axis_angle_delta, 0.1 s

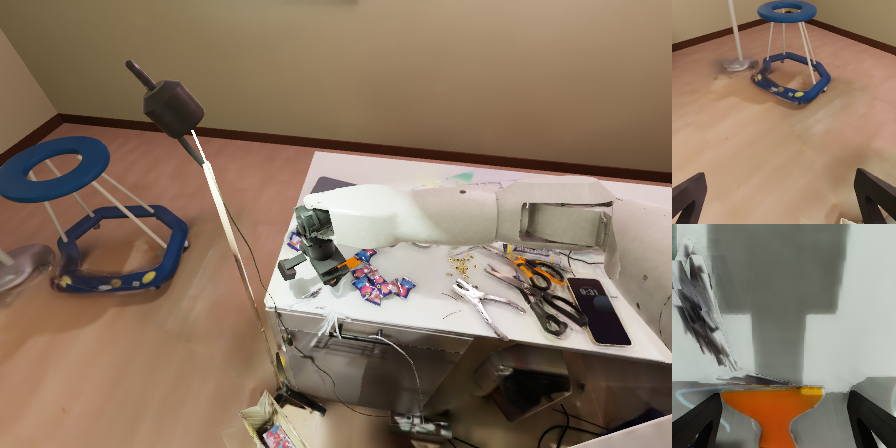R 551 -269 13, 0 -9 -100, 98 -18 1, 78. L 440 249 87, 93 0 -36, -1 -100 -2, 89. Base. Head -40 48. Camera 185 8 697, 51 -43 -74, -64 -76 0

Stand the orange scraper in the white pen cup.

right position: -0.1 0.0 0.0; rotation: 0.41 0.90 -0.16 0.3; gripper: 7.2
base: 0.0 0.0 0.0
